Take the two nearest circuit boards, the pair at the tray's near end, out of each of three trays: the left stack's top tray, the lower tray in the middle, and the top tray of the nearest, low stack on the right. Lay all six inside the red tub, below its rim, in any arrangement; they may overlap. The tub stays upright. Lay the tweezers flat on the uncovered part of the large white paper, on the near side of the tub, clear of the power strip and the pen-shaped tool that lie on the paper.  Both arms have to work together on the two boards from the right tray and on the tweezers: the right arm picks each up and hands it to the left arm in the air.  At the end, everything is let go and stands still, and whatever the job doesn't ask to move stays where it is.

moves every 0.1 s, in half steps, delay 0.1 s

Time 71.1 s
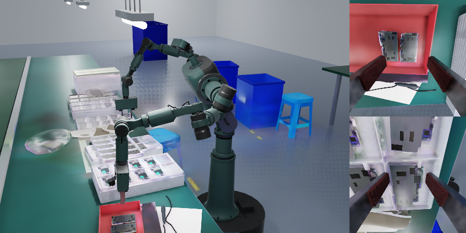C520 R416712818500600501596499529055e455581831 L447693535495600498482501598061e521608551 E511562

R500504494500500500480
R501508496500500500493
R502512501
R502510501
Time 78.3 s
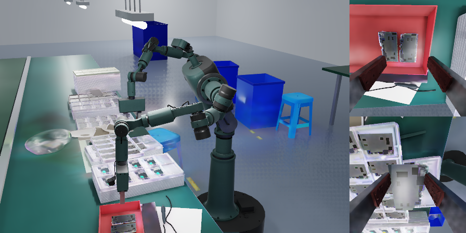C520 R442683717500600499595501530049e467575777 L447693535495600498482501598061e521608551 E511562

R523496476e507504483
R503500497
hold
hold
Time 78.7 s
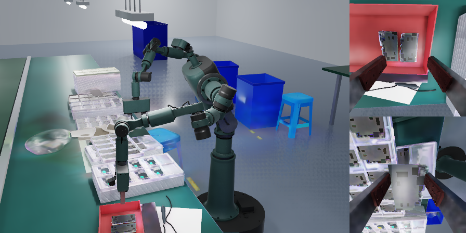C520 R445683714500600500595500530049e469576773 L447693535495600498482501598061e520608551 E511562

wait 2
L484498518499508502500e490498505
L442490574498524508500e469494517
L397482649498546514500e445490533
L374478730498566520500e425490549
L386476804502580526500e414494564
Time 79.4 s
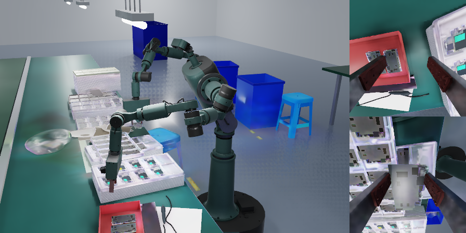C520 R445683714500600500595500530049e469576773 L428688566484599499514503599061e511607557 E511562

L428476862510588527500e409498578
L475488717508552515500e447502548
L513486725510554514500e450506551
L560470836521580521500e432512581
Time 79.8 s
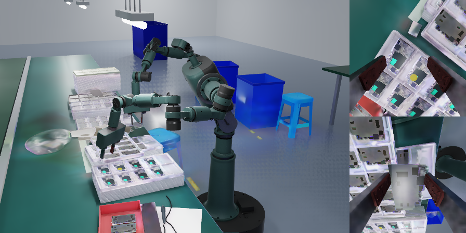C520 R444683715500600500596500529049e469576774 L419684627472595517561503580061e496606571 E511562

L554482717515552511500e457508553
L577480685515546507500e462510551
L625464739524562512500e455516570
L634464709522556509500e463516564
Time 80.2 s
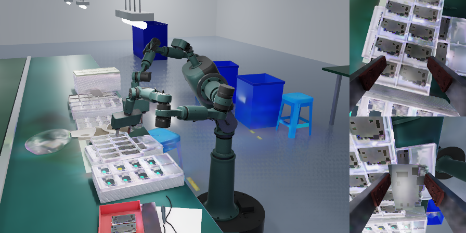C520 R444683715500600500596500529049e469576774 L440677683478587545591501542061e487609582 E511562

L587478614513532504500e479512539
L533492540506512502500e493504515
L504498506
hold
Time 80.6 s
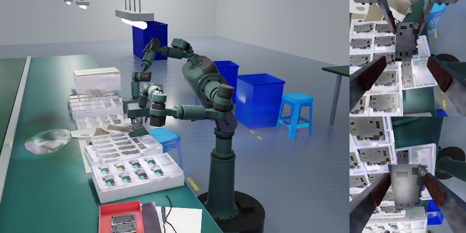C520 R444683715500600500596500529049e469576774 L450674697484584552596501529061e482611590 E511562

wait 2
L494520513e493508517
L484558537498500499500e480526542
L487564540e478530548
L498532520e490516524
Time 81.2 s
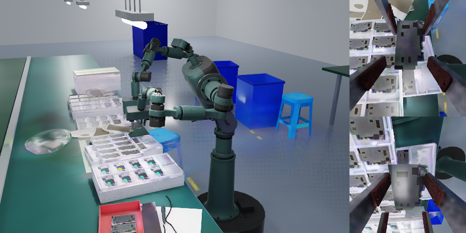C520 R444683715500600500596500529049e469576774 L448683702483584551595501530061e481613593 E511562

L501508504
hold
hold
hold
L500498500498500499460
